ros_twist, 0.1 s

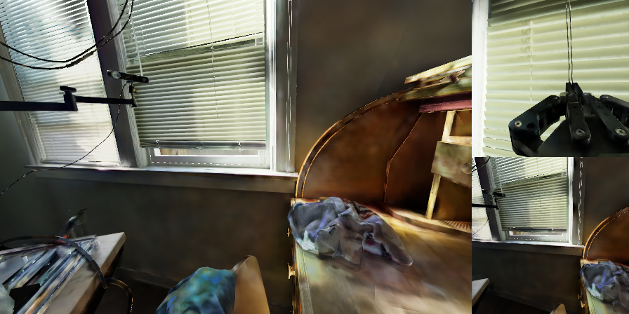R 484 478 819, 65 64 -41, -70 71 0, 5. Camera 409 -276 316, 21 96 -20, 97 -22 -6

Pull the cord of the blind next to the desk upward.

twist: {linear: {x: 0.073, y: -0.020, z: 0.177}, angular: {x: 0.20, y: -0.25, z: -0.09}}
gripper: {position: 0.000}
